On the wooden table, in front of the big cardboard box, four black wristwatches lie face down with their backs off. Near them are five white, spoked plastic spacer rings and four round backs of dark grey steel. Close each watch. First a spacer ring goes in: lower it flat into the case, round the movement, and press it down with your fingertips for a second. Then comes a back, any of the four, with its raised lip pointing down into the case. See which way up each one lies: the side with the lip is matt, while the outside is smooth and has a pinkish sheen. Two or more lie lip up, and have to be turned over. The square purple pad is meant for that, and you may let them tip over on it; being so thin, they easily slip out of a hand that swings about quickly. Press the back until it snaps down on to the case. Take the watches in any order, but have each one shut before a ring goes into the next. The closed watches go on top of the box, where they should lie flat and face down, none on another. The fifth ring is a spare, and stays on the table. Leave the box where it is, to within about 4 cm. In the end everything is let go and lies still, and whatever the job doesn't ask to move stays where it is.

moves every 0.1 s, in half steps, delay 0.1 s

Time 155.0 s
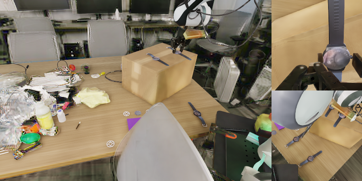C534 R567599513489597524409500459048e601490393

R428508565498492500490
R426514568498492500490
R423520571498492500490
R419520573498492499490
R427520561498492499490
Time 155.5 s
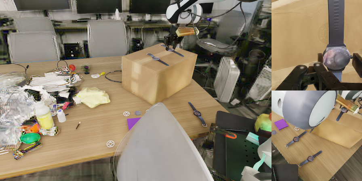C534 R558599524488597523411500455048e597500400

R439538546
R452550532
R462554522
R465550515
R467536508
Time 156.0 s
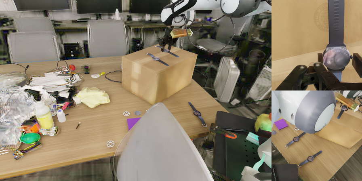C534 R552604531489597523412501453048e595511406

R468530504
R469526501
R469526499
R471526499
R471528499
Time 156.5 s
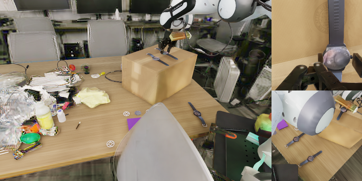C534 R552609532489597523412501453048e594514408

R471530499
R469526499
R469520501
R469514501
R469510501
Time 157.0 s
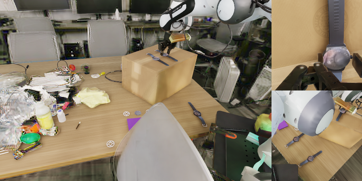C534 R552611531489597522412501453048e594516408

R469510501
R469510501
R474510502
R482510502
R492506502
